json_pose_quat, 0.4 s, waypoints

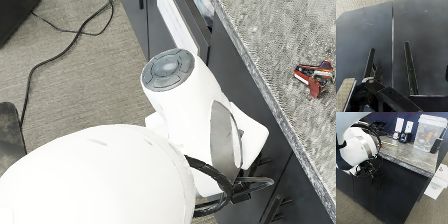R 664 116 -181, 35 -7 -93, 15 99 -1, 88. Camera 435 -207 629, 15 50 -85, 96 -29 0
{"arm": {"position": [0.664, 0.116, -0.181], "rotation": [0.182, 0.071, 0.980, -0.020], "gripper": 0.088}}

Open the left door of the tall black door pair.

{"arm": {"position": [0.668, 0.116, -0.178], "rotation": [0.188, 0.074, 0.979, -0.016]}}
